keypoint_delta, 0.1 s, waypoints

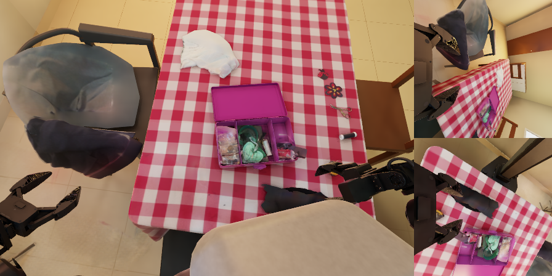R 357 739 126, -31 95 5, -31 -15 94, 71. L -382 642 134, 34 58 74, 91 0 -41, 92. Camera 846, 0 93 37, 100 0 0

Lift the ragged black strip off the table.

R454510448446487508491484525
